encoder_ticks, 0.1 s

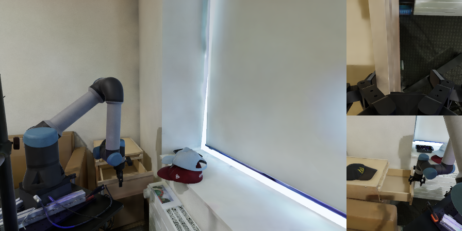R joints -201 -38 132 -184 -87 17, 437 -7 -83, 3 4 -100, -60 -80 -5, 85. Camera -388 -829 530, 88 45 -13, 45 -89 2
-234,1619,3545,-50,1056,2236,85

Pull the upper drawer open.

-231,1600,3549,-35,1055,2239,85
